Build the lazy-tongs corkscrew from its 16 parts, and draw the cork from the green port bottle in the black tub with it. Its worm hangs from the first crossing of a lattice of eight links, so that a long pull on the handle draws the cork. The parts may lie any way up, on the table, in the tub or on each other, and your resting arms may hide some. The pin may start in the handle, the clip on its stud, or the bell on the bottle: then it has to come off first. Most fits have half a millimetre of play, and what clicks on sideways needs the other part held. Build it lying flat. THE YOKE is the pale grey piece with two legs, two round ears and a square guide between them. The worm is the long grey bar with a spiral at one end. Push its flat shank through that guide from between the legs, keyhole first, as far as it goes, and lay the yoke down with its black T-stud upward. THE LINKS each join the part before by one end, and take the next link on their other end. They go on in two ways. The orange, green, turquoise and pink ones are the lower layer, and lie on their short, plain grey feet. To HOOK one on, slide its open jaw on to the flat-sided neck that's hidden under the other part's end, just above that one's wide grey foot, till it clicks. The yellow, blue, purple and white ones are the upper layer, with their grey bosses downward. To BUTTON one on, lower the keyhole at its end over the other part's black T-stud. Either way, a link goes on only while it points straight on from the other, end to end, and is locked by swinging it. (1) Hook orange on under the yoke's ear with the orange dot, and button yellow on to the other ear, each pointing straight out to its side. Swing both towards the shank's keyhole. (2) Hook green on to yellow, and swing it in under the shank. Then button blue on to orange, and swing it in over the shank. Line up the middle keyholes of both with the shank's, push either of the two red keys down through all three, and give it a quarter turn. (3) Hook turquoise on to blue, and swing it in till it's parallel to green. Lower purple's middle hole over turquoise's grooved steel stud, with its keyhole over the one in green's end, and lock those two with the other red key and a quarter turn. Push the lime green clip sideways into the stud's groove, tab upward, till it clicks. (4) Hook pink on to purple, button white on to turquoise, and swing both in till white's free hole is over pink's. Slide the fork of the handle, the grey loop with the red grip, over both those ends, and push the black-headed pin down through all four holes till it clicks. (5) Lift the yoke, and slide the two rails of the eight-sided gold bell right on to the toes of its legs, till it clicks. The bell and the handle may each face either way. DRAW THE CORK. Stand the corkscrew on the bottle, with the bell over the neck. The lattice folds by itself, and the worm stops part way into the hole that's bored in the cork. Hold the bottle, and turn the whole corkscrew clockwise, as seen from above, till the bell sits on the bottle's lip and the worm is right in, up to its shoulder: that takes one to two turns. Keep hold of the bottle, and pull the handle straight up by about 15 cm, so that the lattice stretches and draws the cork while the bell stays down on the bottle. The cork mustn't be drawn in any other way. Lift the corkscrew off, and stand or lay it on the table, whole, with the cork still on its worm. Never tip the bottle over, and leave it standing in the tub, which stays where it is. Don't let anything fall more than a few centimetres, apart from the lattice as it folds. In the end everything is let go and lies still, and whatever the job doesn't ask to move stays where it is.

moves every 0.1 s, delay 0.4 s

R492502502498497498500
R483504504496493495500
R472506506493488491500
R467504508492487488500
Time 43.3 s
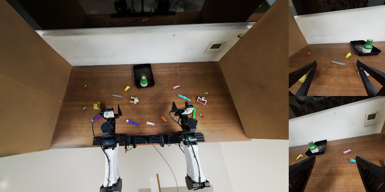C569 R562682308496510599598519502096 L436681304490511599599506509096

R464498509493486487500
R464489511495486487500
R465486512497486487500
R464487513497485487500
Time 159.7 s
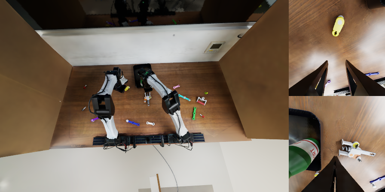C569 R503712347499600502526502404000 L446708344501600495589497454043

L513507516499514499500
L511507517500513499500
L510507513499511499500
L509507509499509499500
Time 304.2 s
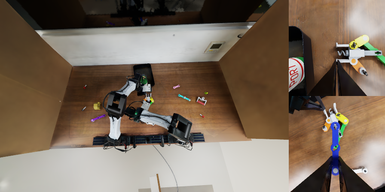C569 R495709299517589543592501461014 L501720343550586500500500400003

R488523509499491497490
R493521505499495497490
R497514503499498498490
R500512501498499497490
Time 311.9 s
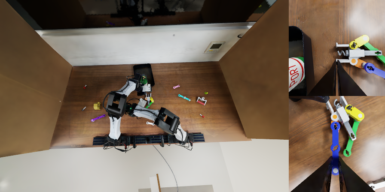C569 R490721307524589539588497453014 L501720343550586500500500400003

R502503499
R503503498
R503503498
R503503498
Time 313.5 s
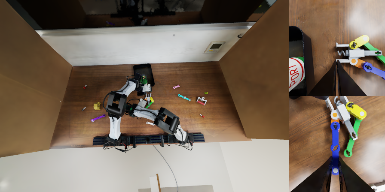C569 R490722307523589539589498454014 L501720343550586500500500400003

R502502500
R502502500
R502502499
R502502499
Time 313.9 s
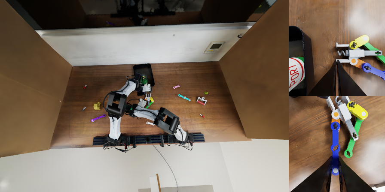C569 R490723307523589540589497455014 L501720343550586500500500400003

R502502499
R502502499
R502502499
R502502499
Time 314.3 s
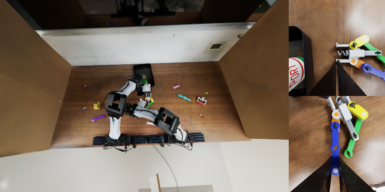C569 R490723307523589540590497456014 L501720343550586500500500400003

R502502499
R501502500
R500501501497500500490
R504501500498494500490
R507501498498488500490
R511501497498484499490
R514501496498484497490
R517501495497484495490
R517501495497484495490
R516501495497484495490
R516501495497484495490
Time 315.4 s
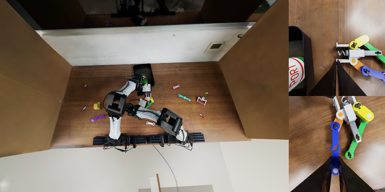C569 R490723307515589543594501465014 L501720343550586500500500400003

R514501496497487495490
R511501496498492495490
R508501497498496496490
R507501497498498497490
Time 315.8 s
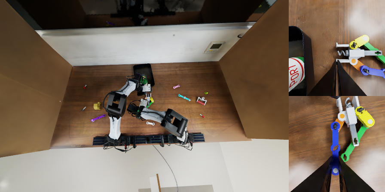C569 R493723307509589544598501480014 L501720343550586500500500400003

R507501497498499498490
R507500497
R505500497
R503500499
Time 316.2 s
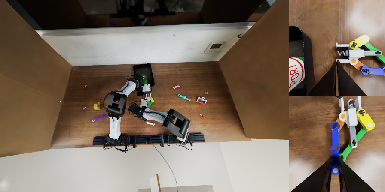C569 R494723306507589544599498488014 L501720343550586500500500400003

R502500499
R502500499
R502500499
hold
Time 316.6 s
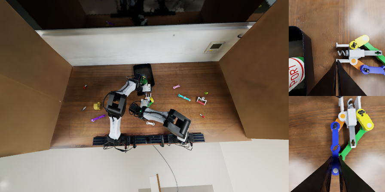C569 R495723306507589544599497489014 L501720343550586500500500400003

hold
hold
hold
hold
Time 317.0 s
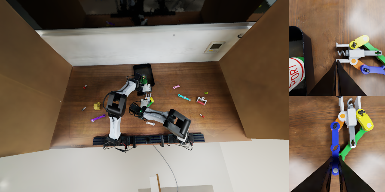C569 R495723306507590544599497490014 L501720343550586500500500400003

R504500502501495500490 L503500499
R509500504501489500490 L505500499500502500497
R511500504501485499490 L506500499
R512500504501482498490 L507500500500503500497
R512501505502482497490 L507500501500503500497
R512501505502481497490 L507500502500504500497
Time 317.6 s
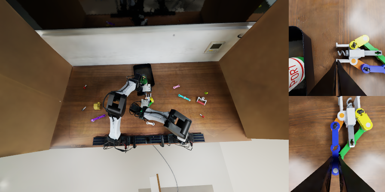C569 R496723306506590544600498492014 L501720343550586500500500400003

R511500505502480497490 L506500501500504500497
R510500505502480498490 L506500500501503499497
R509500505502479498490 L505500500
R508500505502479497490 L505500498
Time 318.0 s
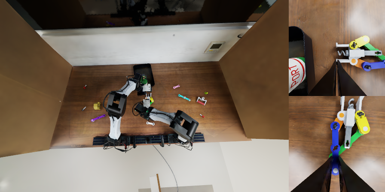C569 R500723306498590544600498508014 L501720343550586500500500400003

R508500506502479497490 L505500498
R508500507502479497490 L505500498
R507500507503480498490 L504500499
R506500507503481498490 L504500499
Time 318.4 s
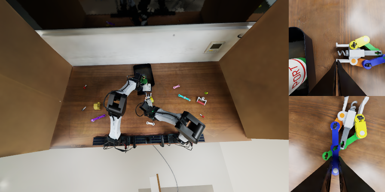C569 R505723306490590543597499525014 L501720344550586499499500400003

R505500506503484497490 L504500499
R504500506503484497490 L503501499
R504500506503485498490 L503501499
R504500506503485498490 L503501499
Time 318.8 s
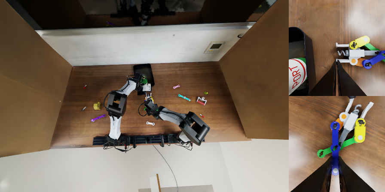C569 R508723307482590540591500542014 L501720344550586499499500400003

R501500505503489498490 L503501499
R499500504504492498490 L503501499
R498500503504495498490 L503500499
R497500502503496498490 L503500499
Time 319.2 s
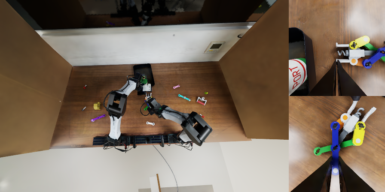C569 R510723309477590537584500554014 L501720344550586499498500400003

R498500502503497498490 L503500499
R497500503503497498490 L503501499
R498500502503497498490 L503500499
R498500502503498499490 L503500499
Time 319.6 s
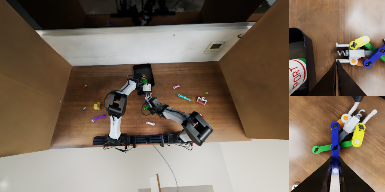C569 R511723309475590536581499558014 L501720344550586499498500400003

R499500503 L503500499
R500500503 L503500499
R500500502 L502500499
R499500502 L502500499
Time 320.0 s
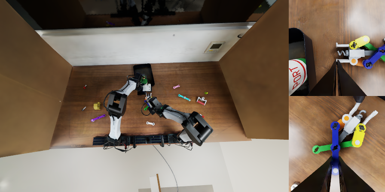C569 R511723309475590536580498560014 L501720344550586499498500400003

R500500502 L502500499
R500500503 L502500499
R500500503 L502500499
R500500503
R499500502
R499500502
R500500503
R500500503
R500500502
R499499503500499499490
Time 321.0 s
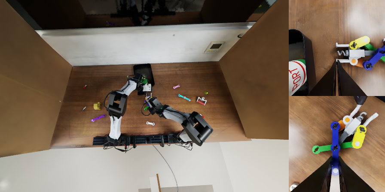C569 R511723309474590536579498561014 L502720344550586499497501400003

R499499504499498500490
R498499505499496500490
R497499505498494501490
R496499505498495501490
R496498504498497501490
R496499503
R496498503
R496498503
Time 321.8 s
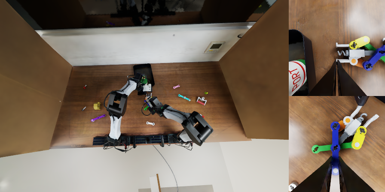C569 R511723310473590536577498563014 L502720344550586499497501400003

R495498503
R496498502
R497499501
R498499500
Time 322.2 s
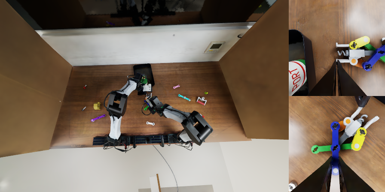C569 R511723310473590535576498565014 L502720344550586499497501400003

hold
hold
hold
hold
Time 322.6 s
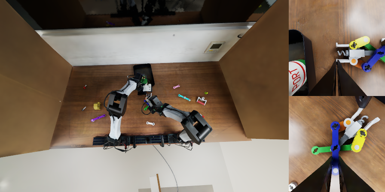C569 R511723311473590534576498565014 L502720344550586499497501400003

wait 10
R500500501
R499500499
R498500498
R499500497500502500490
R499500498500503500490
R499500497500504500490
R500500497500504500490
R500500497500503499490
R501501497
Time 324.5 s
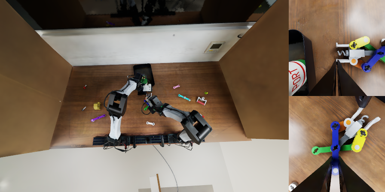C569 R510723311473590534577499564014 L502720344550586499497500400003

hold
hold
R501500498
hold
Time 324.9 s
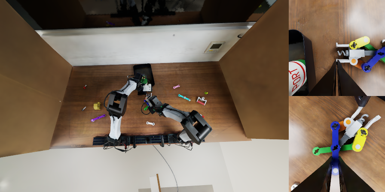C569 R510723310473590534579501562014 L502720344550586499497500400003

hold
hold
hold
hold
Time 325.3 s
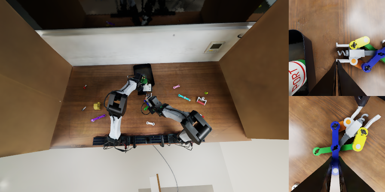C569 R510723310473590534579500561014 L502720344550586499497500400003

R502499501
R504499503
R503499503
R503499503
R503499502
R503499502
R503499503
R502499502
R502499502
R502499502
R501499502
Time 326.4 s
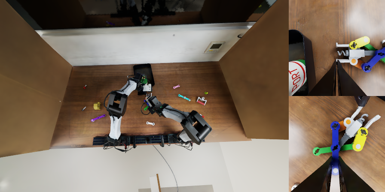C569 R510723310474590535579500561014 L502720344550586499497500400003

hold
hold
hold
R500499501500501500530
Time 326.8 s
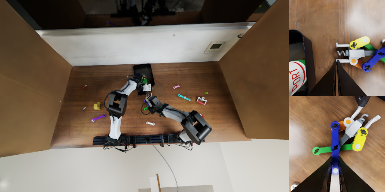C569 R510723310473590534578500562014 L502720344550586499497500400003

R500499501500501500530
R499499501501501501522
R497497503
R498498502
R498498502
R499499501
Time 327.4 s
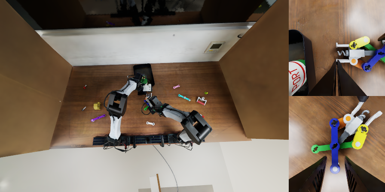C569 R511723309475591533579500562042 L502720344550586499497500400003

R499499500
hold
hold
hold
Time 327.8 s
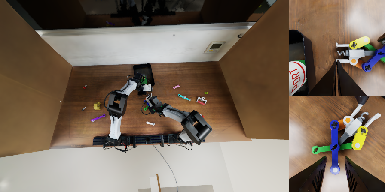C569 R511723310474591533579500562043 L502720344550586499497500400003

hold
hold
hold
L500501500500500501520
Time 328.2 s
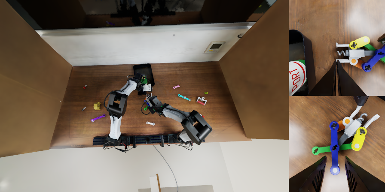C569 R511723310474590534579500561043 L502720344550586499497500400003

L500501500500500501520
L499500501500500500514
L500498501
L500498501
L500498501
L500498501
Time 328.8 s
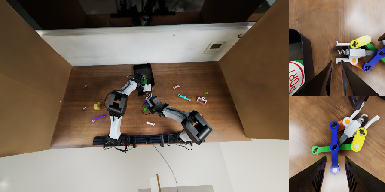C569 R511723310474590534579500561043 L502721343550587498497500400022

L500498501
L500498501
L500498501
L500498501
L500498501
L500498501
L500498501
L500498501
R501498499 L497496502
R501495498 L495494503
R502492496 L493489503
R503490494 L493485505
R504489493 L493480508504500499500
R504488493 L491475510505500498500
R503484493 L491470512506500498500
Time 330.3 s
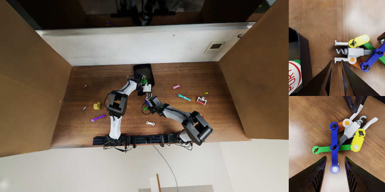C569 R511721310473590535579500561043 L502721342549587496497497400022

R502480493 L491465514507500498500
R499475497 L495465517509500497500
R495470501 L499466520511500496500
R498475506501504502500 L500467519511500496500
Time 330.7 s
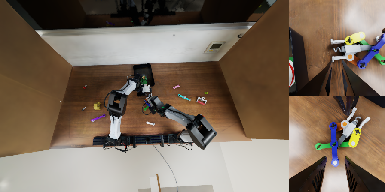C569 R513718308474590535579500561043 L499722340548588492497493400022

R503482507500509502500 L501467518510500496500
R513491505497516501500 L500467518510500496500
R518494505496520500500 L501467518511500496500
R522494506496524500500 L501472515509500497500
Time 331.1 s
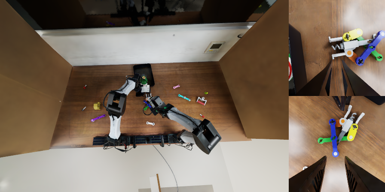C569 R515712305476591533580500560043 L497721339547588490497490401022

R523495505496525500500 L502482509506500498500
R524496505496526500500 L501494504
R525497504496527499500
R526498503495527499500 L500503500
